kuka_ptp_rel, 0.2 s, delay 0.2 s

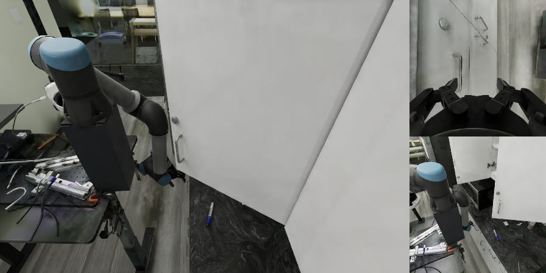R joints -135 50 47 -196 -119 136, 240 261 -114, 43 -26 -87, -90 0 -45, 85. Camera 356 -639 1037, 5 77 -64, 100 -7 0

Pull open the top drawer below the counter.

PTP_REL {A1 -0.99, A2 1.60, A3 -3.05, A4 0.92, A5 0.17, A6 -1.11}
